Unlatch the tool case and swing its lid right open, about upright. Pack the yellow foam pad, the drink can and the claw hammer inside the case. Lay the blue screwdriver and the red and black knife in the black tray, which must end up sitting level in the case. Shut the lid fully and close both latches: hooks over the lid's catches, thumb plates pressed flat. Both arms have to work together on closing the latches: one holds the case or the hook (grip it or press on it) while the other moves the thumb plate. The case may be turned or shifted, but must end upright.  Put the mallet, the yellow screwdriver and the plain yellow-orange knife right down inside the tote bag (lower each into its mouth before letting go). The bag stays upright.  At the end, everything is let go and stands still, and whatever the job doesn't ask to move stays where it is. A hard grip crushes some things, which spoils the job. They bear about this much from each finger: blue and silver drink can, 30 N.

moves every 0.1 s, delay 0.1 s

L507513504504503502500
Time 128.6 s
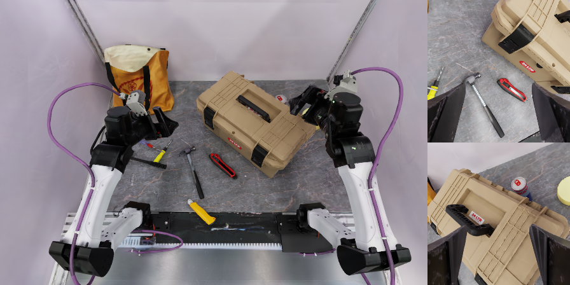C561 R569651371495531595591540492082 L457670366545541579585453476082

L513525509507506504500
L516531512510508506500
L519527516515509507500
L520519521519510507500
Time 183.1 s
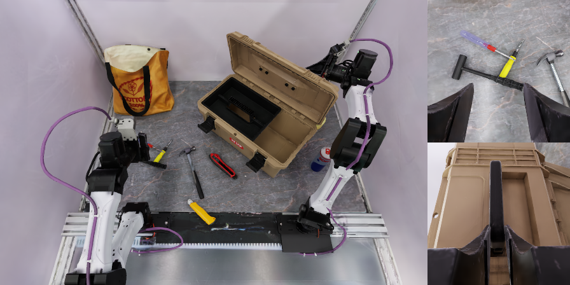C561 R578661416415505553517597519017 L428688354503555583600499498061

R516511515495504505490
R515512514495504505490
R514513514495503505490
R515513513495503506490
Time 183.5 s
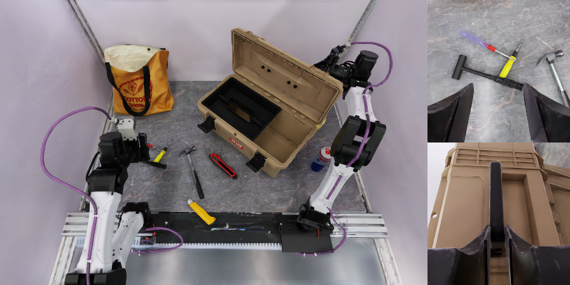C561 R580663418416503554512598514017 L428688354503555583600499498061

R514513513494503506490
R513513512495503505490
R510511509497503503490
R508509507498502502490
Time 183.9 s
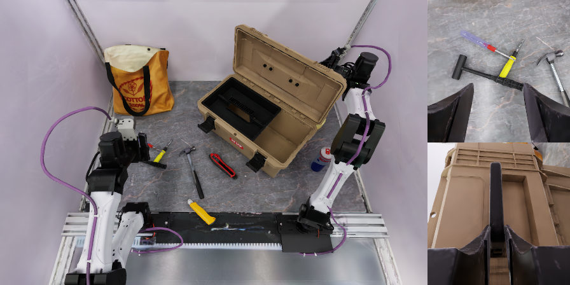C561 R583665421416502555507599508017 L428688354503555583600499498061

R507508505
R507508505
R507508505
R507507504
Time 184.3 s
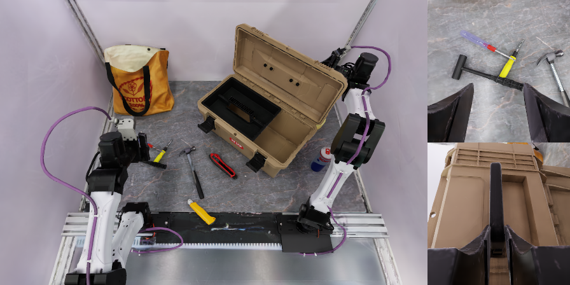C561 R583665421416501555507599508017 L428688354503555583600499498061

R506507504
R505506503
R504505502
R502505501
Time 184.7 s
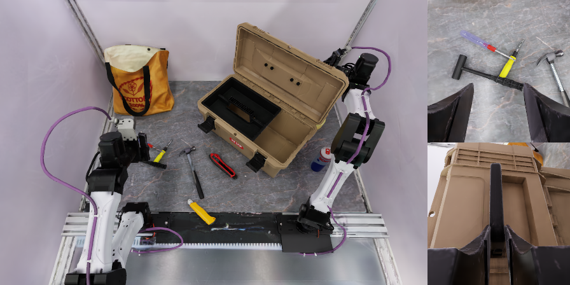C561 R584665422417501556506600507017 L428688354503555583600499498061

R501504500
R500504499
R500504499
R499503498
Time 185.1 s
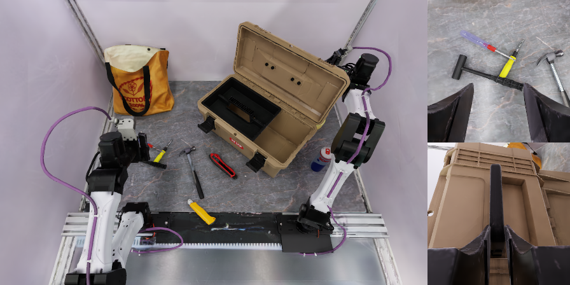C561 R585666423418501557506600507017 L428688354503555583600499498061

R499503498
R499503498
R499503498
R499503498
R499503498
R499503498
R499503498
R499503498500499500533
R499503498500499500533
R499502499499499500529
R500495501
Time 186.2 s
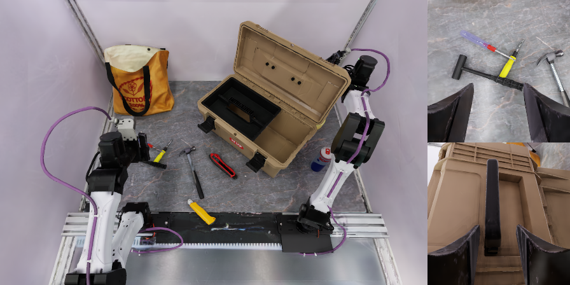C561 R585669422417502556506600507048 L428688354503555583600499498061

R501490501
R501488502
R501487502
R511487500 L496505506496494497500
